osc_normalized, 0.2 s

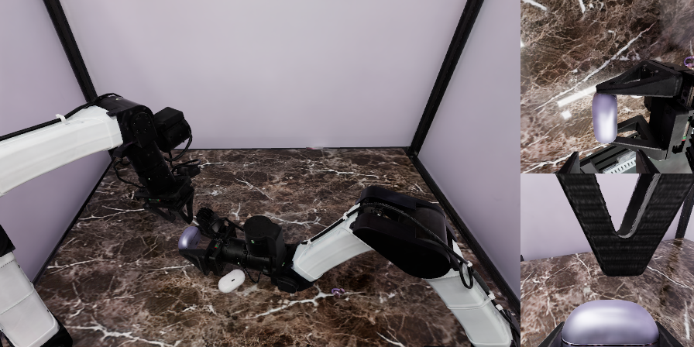R 230 173 112, 32 94 -7, 95 -33 -1, 65. L 240 190 180, -8 -24 -97, -32 -91 25, 44. Camera -179 13 651, 77 0 -64, 0 -100 -1

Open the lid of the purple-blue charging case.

[-0.004, 0.002, -0.003, 0.000, 0.000, 0.000, -0.24, 0.000, 0.000, 0.000, 0.000, 0.000, 0.000, 0.07]
